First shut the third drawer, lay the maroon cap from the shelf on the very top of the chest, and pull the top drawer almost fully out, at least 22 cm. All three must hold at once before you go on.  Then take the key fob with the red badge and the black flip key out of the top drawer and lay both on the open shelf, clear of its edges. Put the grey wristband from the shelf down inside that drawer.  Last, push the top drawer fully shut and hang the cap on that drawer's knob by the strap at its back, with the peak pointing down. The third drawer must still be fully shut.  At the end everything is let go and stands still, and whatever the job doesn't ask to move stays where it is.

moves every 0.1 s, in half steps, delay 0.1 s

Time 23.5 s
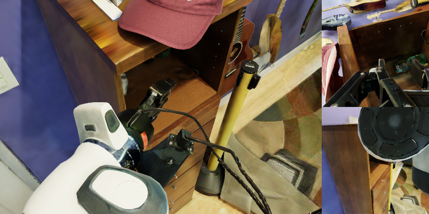C555 R503624350546531583464592485041e579604240

R545588498474498522500
R549590497474496520500
R548586495475496518500
R547588498473494516500
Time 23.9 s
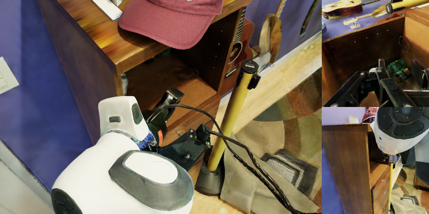C555 R507635352541546578454585474041e582604238

R543594501469494519500
R537586502471494517500
R534590505471496519500
R530594508470496521500
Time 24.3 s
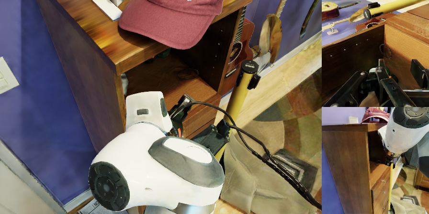C555 R512647354533562571446574461041e587604235

R526586505473496518500
R522590507472498521500
R518594508470498523500
R515584505474498520500
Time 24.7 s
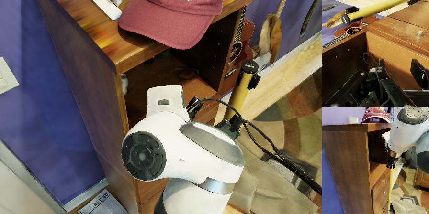C555 R515659356524575562437561451041e589604236

R512588510472498523500
R509596512471500525500
R506586509474500520500
R503594516472500523500
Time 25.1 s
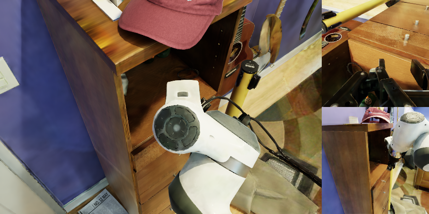C555 R517669359513585552429544445041e590604239

R498602517469500525500
R495590513472500521500
R498596517472500523500
R494602518471500525500
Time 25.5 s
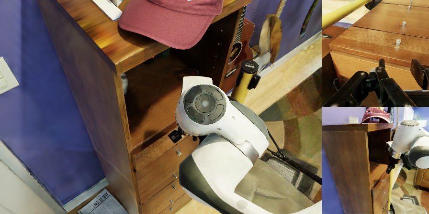C555 R518680363501591541423527442041e590604243

R494592512474498520500
R495598513473498518500
R490602512473498518500
R488596511477498515500
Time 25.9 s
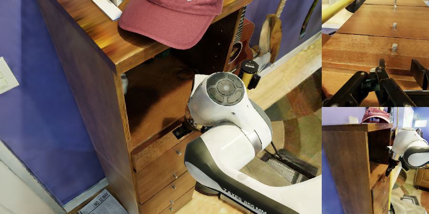C555 R518690367488595530420509441041e588604249

R488594509481498508500
R487586505486498503500
R485576497490496500500
R486562493491496498500
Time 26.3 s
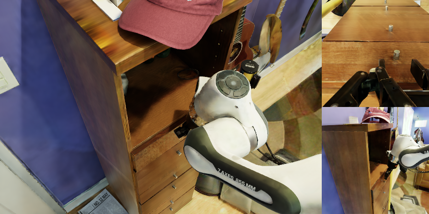C555 R518700370483596524419501441041e585604255

R488556490493496497500
R490550490493496497500
R490548490493494497500
R492548490493494495500
